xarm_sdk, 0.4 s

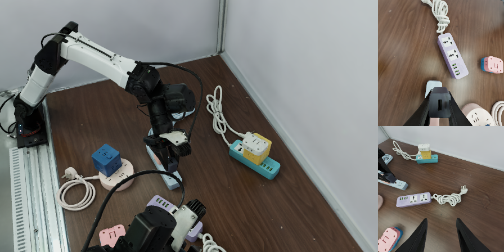R 305 -258 188, 68 31 -66, 42 -91 0, 51. L 355 10 100, -2 -59 -80, -97 -19 16, 27. Camera 185 -572 896, 24 64 -73, 94 -35 0
right.set_servo_cartesian([304.8, -257.7, 188.4, 179.9, -48.6, 24.9])
right.set_gripper_position(460)
left.set_servo_cartesian([355.1, 10.3, 100.0, 168.5, -34.9, -72.1])
left.set_gripper_position(247)

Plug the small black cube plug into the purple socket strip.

right.set_servo_cartesian([304.8, -257.7, 188.3, 179.8, -48.6, 25.0])
right.set_gripper_position(466)
left.set_servo_cartesian([328.3, -63.8, 105.1, 175.2, -34.8, -60.7])
left.set_gripper_position(0)
